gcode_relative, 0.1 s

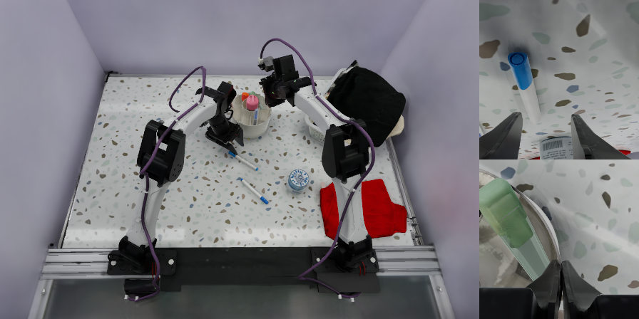R 549 -92 95, 60 31 -74, 46 -89 0, 3. L 380 22 45, -5 -26 -97, 80 -59 12, 33. Camera -149 42 945, 47 -3 -88, -1 -100 3

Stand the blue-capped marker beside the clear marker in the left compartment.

T1 G91 G1 X0.0 Y0.0 Z0.0 A0.0 B0.0 C0.0 S0.0
T2 G91 G1 X-0.7 Y0.1 Z0.1 A0.4 B0.1 C0.1 S34.7
